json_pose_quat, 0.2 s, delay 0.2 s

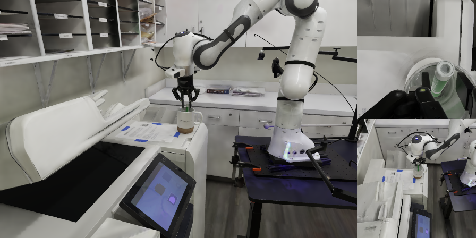R 466 -65 114, -5 -22 -97, -98 18 1, 33. Camera 390 1055 454, 10 -93 -35, -99 -10 -1
{"arm": {"position": [0.466, -0.065, 0.114], "rotation": [0.090, 0.638, -0.761, 0.071], "gripper": 0.033}}

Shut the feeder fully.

{"arm": {"position": [0.465, -0.066, 0.130], "rotation": [0.090, 0.638, -0.762, 0.070]}}
